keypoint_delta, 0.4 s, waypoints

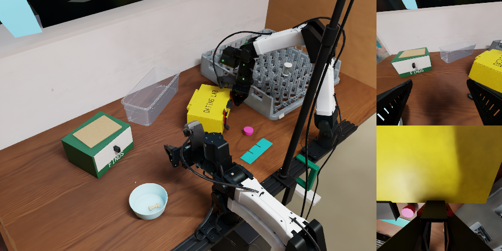R 204 802 1070, -9 100 1, 30 2 95, 19. L -29 722 750, -62 16 77, 78 6 62, 96. Camera 881, 0 66 75, 100 0 0

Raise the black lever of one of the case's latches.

R469487507527503505523501496 L500500500
